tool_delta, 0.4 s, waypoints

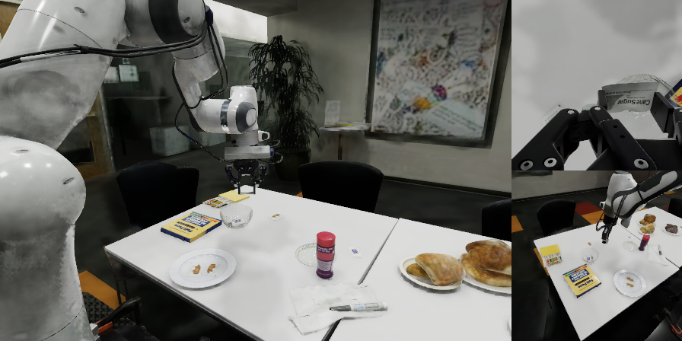R -42 347 951, -1 100 7, -100 -1 2, 49. Camera 509, -1 28 96, 100 3 0

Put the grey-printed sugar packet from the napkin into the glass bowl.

R450529518500504499489
